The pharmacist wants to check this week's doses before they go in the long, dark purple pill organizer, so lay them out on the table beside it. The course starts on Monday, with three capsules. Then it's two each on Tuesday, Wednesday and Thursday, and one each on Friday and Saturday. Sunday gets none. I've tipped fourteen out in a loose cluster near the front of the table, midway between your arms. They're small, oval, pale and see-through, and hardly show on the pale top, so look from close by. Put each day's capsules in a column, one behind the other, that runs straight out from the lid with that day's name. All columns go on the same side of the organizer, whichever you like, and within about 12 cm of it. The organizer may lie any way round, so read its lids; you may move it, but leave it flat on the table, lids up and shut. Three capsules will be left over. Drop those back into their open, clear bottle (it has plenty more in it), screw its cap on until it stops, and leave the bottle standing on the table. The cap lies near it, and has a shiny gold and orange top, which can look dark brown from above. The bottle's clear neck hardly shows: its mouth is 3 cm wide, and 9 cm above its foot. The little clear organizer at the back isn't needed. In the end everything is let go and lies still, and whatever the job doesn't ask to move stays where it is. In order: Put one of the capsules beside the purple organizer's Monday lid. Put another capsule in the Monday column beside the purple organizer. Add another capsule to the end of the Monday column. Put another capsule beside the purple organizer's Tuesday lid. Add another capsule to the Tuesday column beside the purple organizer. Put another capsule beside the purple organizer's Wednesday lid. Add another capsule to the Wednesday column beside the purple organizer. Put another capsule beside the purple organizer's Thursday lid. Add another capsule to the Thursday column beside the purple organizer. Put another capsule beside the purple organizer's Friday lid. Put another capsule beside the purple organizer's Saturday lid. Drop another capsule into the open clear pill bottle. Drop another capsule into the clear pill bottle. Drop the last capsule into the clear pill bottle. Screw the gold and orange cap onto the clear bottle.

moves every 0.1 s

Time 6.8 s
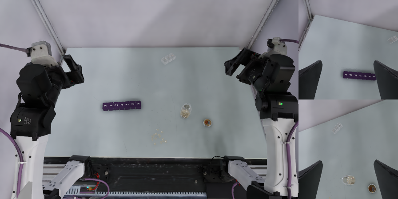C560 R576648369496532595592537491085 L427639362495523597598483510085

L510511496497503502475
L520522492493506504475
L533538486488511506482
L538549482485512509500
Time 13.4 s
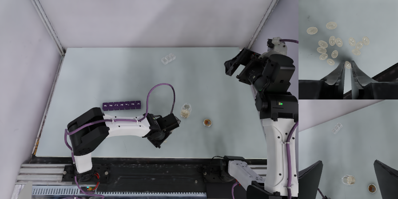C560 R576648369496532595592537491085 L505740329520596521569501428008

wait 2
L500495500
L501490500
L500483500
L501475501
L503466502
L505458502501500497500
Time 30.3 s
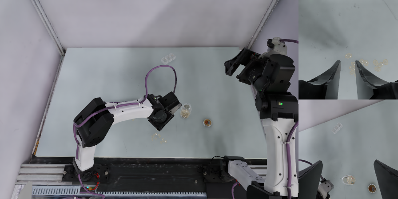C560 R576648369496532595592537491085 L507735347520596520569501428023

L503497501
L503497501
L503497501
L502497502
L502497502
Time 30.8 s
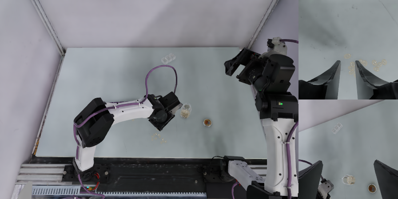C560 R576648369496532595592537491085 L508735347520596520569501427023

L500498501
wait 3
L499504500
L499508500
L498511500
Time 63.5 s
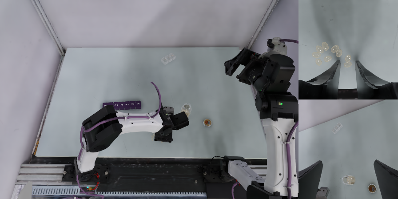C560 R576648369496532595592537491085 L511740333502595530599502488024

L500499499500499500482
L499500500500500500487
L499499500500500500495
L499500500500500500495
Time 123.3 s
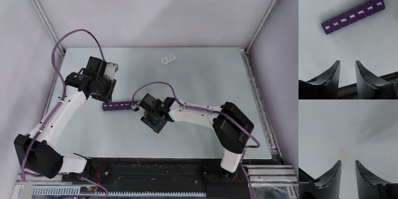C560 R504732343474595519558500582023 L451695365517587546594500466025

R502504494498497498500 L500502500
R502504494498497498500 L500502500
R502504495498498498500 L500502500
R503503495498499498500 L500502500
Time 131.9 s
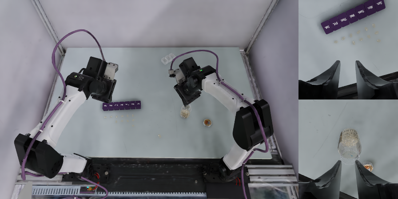C560 R540715368482595524580500560023 L451695364516587546594500466025

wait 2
R501498499
R501495500
R501487500
R501480499
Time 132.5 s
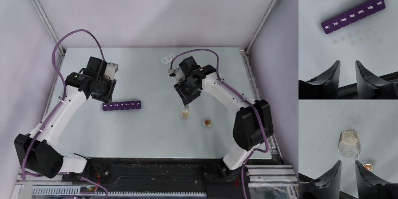C560 R539714369482595524580500560023 L451695364516587546594500466025

R496479494
R492483488
R479501475
R467515466
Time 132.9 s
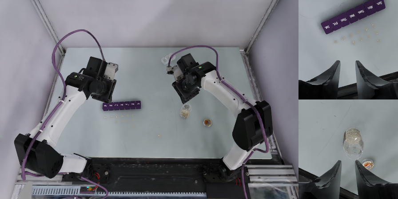C560 R535709367481595524579500561023 L451695364516587546594500466025

R459526460
R458532460499504500500
R457531465501506501500
R456530469503507501500
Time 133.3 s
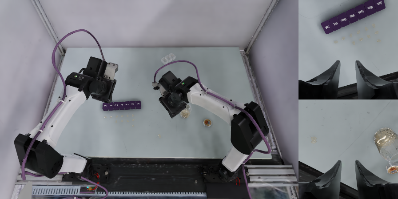C560 R523717354482596520577501563023 L451695364516587546594500466025

R455532471503507501500
R455536470502506500500
R464540476501507499500
R473541480500507499500
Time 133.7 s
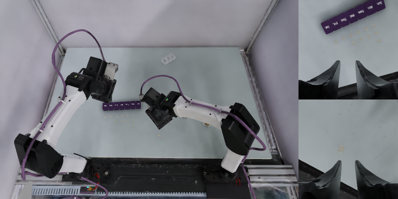C560 R508725344480596522577501563023 L451695364516587546594500466025

R486535490501507499500
R494529497502506499500
R499520501502504499500
R501515501501503498500
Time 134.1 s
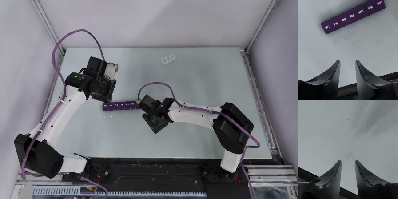C560 R504732342480595523580502560023 L451695364516587546594500466025

R502512500501502498500
R504511499500502497500
R505511498500502497500
R506511498500502496500
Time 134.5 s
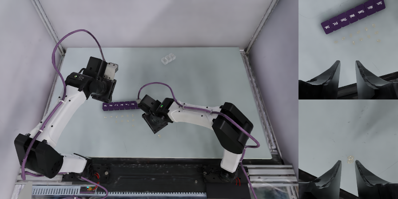C560 R504732342480595524580502560023 L451695364516587546594500466025

R505510497500501497500
R504507498
R502503499
hold
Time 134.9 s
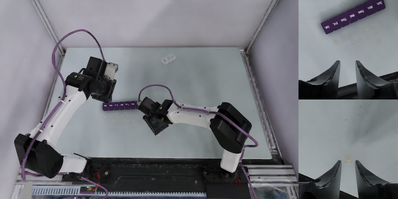C560 R505735341483596524581500559023 L451695364516587546594500466025

hold
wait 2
R501504499
R502508499
R503510499
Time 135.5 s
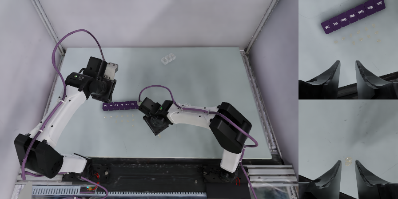C560 R505736341483596524581500559023 L451695364516587546594500466025

R502510499
R500509500
R499510501
R499510501
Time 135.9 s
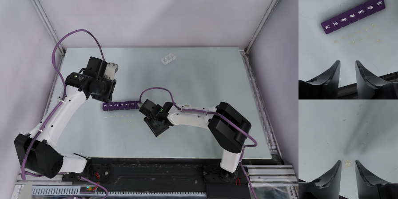C560 R506739341483596524581500559023 L451695364516587546594500466025

R499508501
R499504501
R499501501
hold
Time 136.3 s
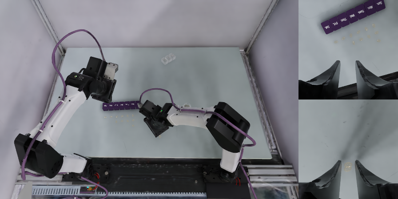C560 R506740341482595524581500559023 L451695364516587546594500466025

hold
hold
R500501500500500499484
R500501500500500500484
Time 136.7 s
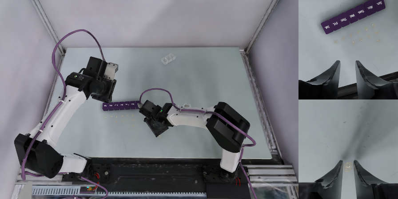C560 R506740341482595524581500559018 L451695364516587546594500466025

R500501500500500500489
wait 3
R500496500
R500492500
R500485500
R500478500
R503466503
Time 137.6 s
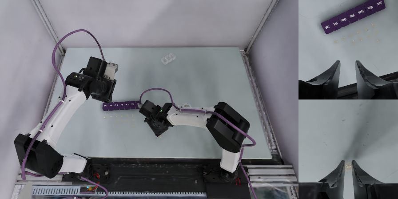C560 R506740341484596523581499559012 L451695364516587546594500466025

R504454506
R513442516
R524433523
R534430530
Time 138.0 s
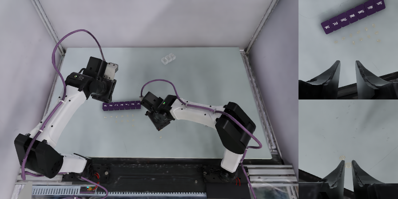C560 R508730344484596524582499558012 L451695364516587546594500466025

R539431529
R543439526498496500490
R545446524497495500490
R551459527497494500490
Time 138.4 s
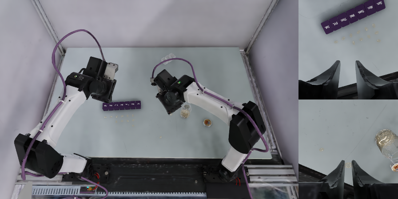C560 R521713358485595526584498554012 L451695364516587546594500466025

R554469529498494500490
R551481529499493501490
R545487528499493502490
R527498518500492503490
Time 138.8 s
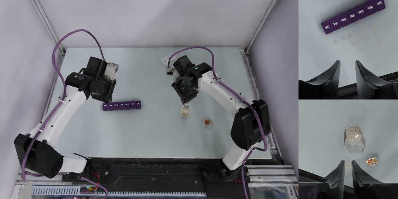C560 R538710368488596525585497553012 L451695364516587546594500466025

R513508510500492504490
R501513503500492504490
R496516500500493504490
R495510501500495504490
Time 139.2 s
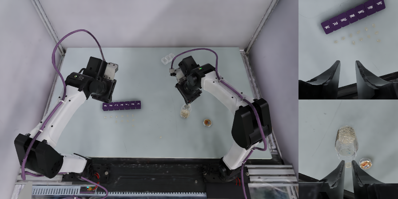C560 R541714369486596523583498556011 L451695364516587546594500466025

R495506503501496504490
R495502503501497503490
R496501501500497503490
R497499500500497503490
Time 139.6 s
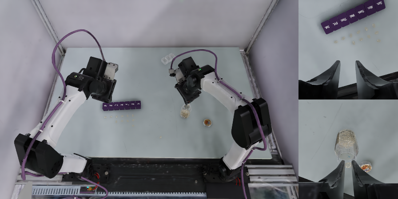C560 R540715370485596525582498557011 L451695364516587546594500466025

R497499499499497503490
R497499499499497503490
R497499499499497503490
R498499499499498502490
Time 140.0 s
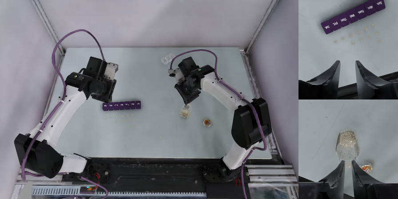C560 R540715370484596524581499558011 L451695364516587546594500466025

hold
hold
hold
R501499500500500500506
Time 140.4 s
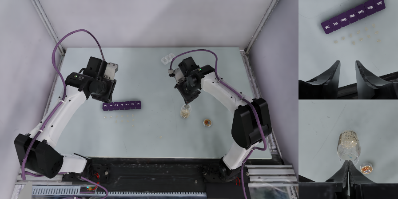C560 R539715369483596523581500559000 L451695364516587546594500466025

R501499500500500500506
R501499500500500500506
R501499500500500500505
hold
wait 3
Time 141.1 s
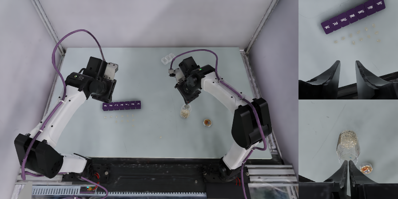C560 R540715370482596523581500559002 L451695364516587546594500466025

R495487495500500500522
R490474490500500500522
R475469477501500500516
R460468465
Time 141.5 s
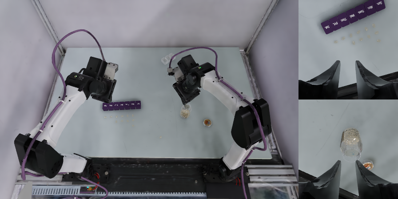C560 R538712369482596523580501560024 L451695364516587546594500466025

R451477451
R450482448501503500500
R453486451503506500500
R454490454503507500500
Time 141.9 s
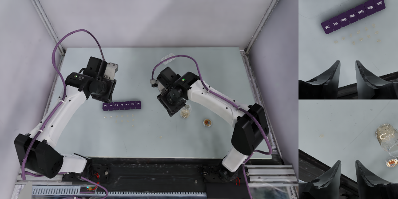C560 R521709353481596519576502565024 L451695364516587546594500466025

R458505460504508501500
R462520465504508501500
R475541480504509501500
R485559491504508500500
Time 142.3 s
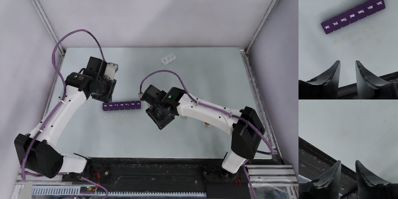C560 R509713339481596519576502565024 L451695364516587546594500466025

R490560501504508500500
R489554506505506502500
R487537509506505504500
R487526509507504504500
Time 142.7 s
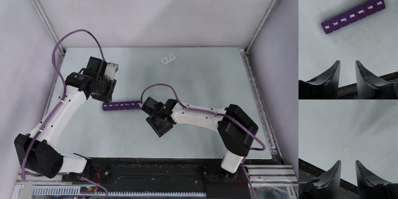C560 R509732337484597518578501562024 L451695364516587546594500466025

R489514508506503504500
R492508506505503502500
R495504503504503501500
R497503502504503500500
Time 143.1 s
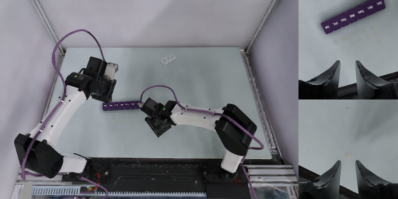C560 R507734339481596521579502562024 L451695364516587546594500466025

R498503501503503499500
R499504501503502499500
R500504500502502499500
R501503500
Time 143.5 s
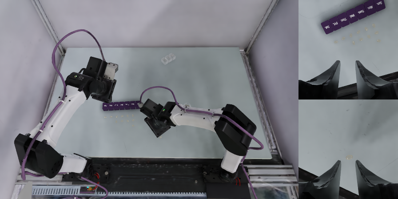C560 R507734339482596523580501561024 L451695364516587546594500466025

R501502501
hold
hold
hold
